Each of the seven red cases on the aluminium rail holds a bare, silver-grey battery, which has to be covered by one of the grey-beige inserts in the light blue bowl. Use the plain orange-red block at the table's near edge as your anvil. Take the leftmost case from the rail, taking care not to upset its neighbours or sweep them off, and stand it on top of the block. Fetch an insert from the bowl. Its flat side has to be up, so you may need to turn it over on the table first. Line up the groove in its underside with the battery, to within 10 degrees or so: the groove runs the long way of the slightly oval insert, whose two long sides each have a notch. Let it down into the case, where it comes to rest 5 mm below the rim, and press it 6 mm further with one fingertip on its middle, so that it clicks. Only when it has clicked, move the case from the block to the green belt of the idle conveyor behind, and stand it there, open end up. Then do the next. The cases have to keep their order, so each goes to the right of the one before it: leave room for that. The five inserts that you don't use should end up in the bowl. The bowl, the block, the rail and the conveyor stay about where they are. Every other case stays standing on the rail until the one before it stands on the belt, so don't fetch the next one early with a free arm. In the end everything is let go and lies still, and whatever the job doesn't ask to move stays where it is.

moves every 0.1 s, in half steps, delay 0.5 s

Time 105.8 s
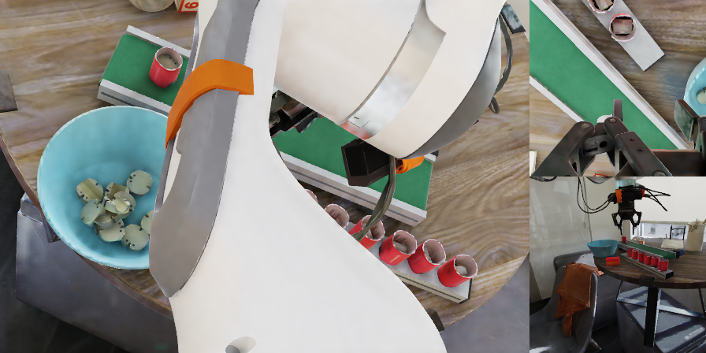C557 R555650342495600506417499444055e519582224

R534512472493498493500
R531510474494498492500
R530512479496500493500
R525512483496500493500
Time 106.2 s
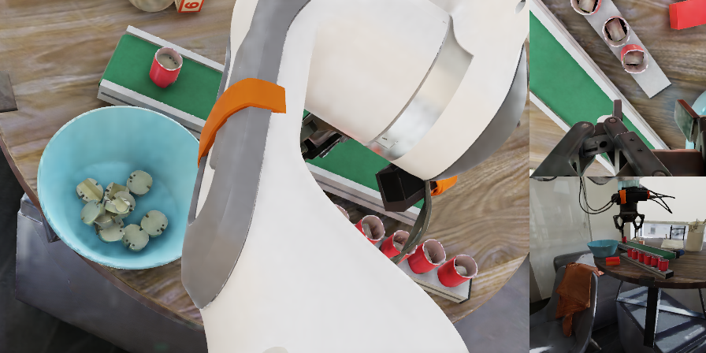C557 R560653337496600502420499440055e520582223

R525510489497500492500
R523512491499500493500
R523514494500500492500
R521514496500502492500
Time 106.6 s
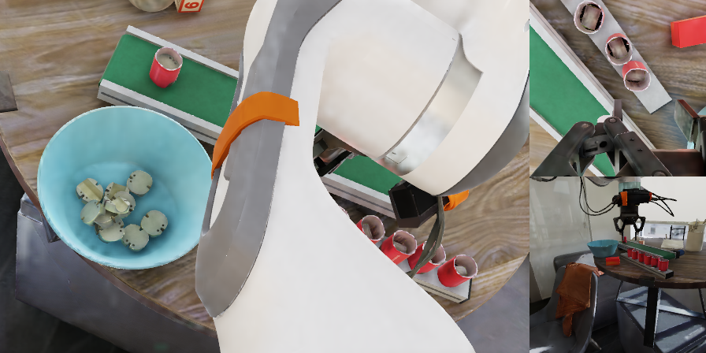C557 R563655334496600500421497439055e521582223

R518512496500502492500
R518506496500502492500
R517502497499502493500
R517498497499500493500
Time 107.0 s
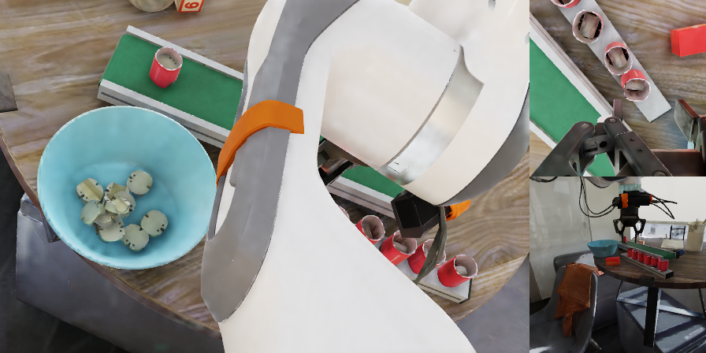C557 R564657333496600500421497438055e521582222

R517496497499500493500
R517496497499500493500
R517496497499502493500
R516496499499502493500
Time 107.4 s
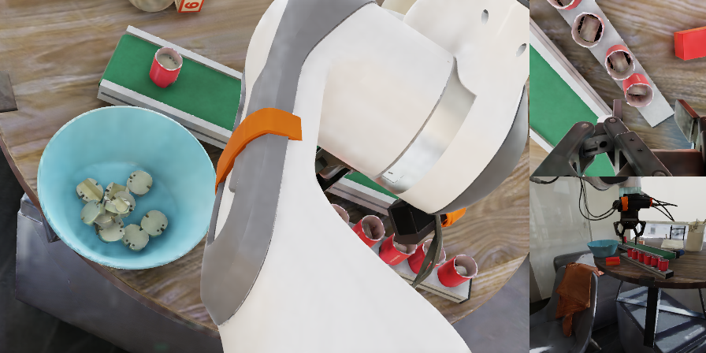C557 R564659333496600500421497439055e521582222

R511498500500502494500
R506498503
hold
hold
hold
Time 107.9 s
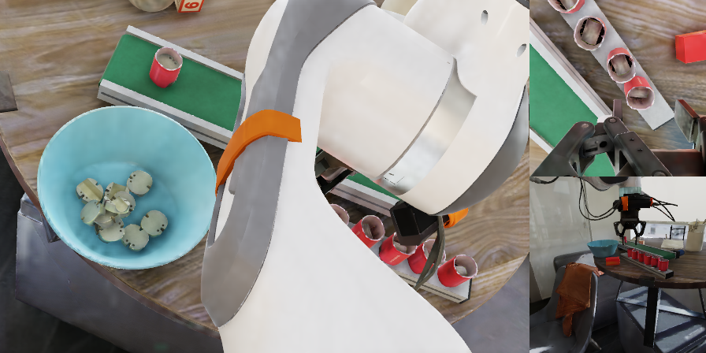C557 R565659333498600499421498438055e521581222

hold
hold
hold
hold
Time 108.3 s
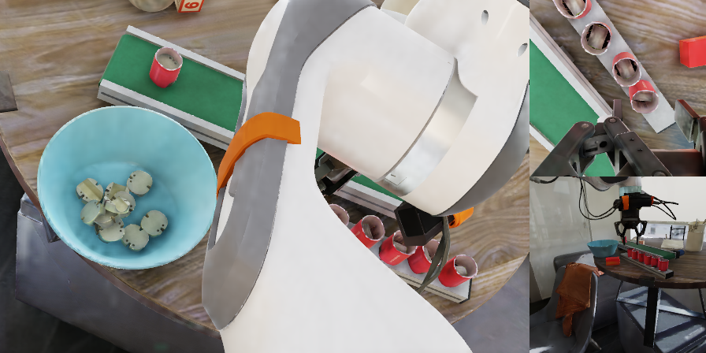C557 R567658333499600500421499438055e521581222

hold
hold
R500508500
R499514499
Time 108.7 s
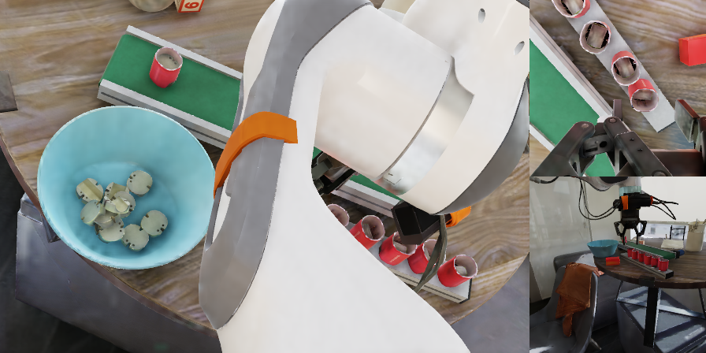C557 R566658333500600500421499439055e521581222

R499526499
R499532499
R499528499
R499526499
R499524501
R499522501
R499522501
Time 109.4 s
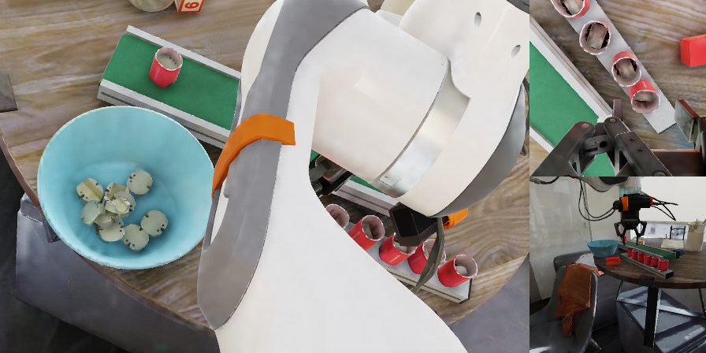C557 R566660333500600500421500439055e521581222

R500524503
R500522503
R500522503
R499518504
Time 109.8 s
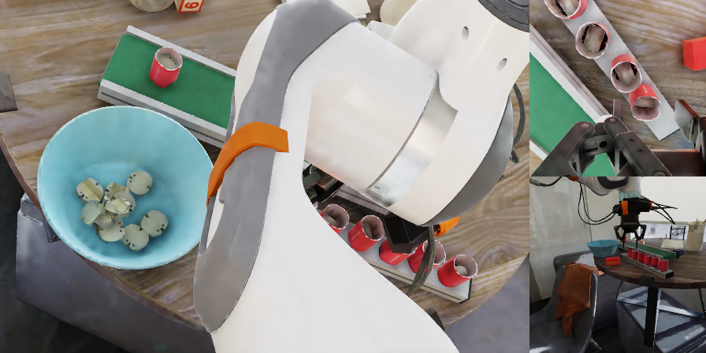C557 R566663332500600500421500439055e520581222

R499514504
R499510504
R499510504
R499508504
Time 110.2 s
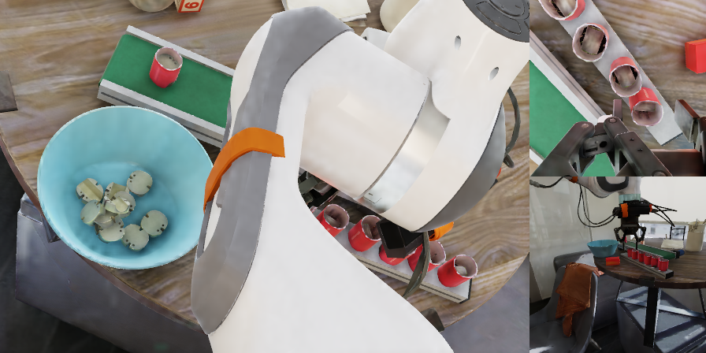C557 R566665332500600500420500439055e520581222

R499506504
R499504504
hold
hold
